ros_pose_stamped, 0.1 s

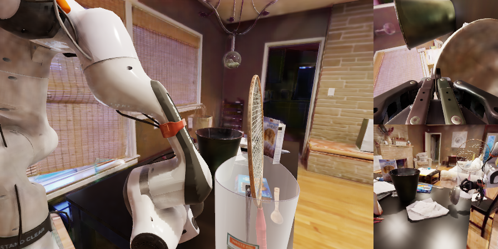R 424 -178 189, 81 56 -17, -24 5 -97, 4. Camera -6 -596 531, 71 68 -20, 70 -72 2
pose: {position: {x: 0.4244, y: -0.1776, z: 0.1894}, orientation: {x: -0.643, y: 0.414, z: -0.247, w: 0.595}}
gripper: {position: 0.0042}

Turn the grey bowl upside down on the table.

pose: {position: {x: 0.4329, y: -0.2012, z: 0.1790}, orientation: {x: -0.572, y: 0.366, z: -0.328, w: 0.657}}
gripper: {position: 0.0002}
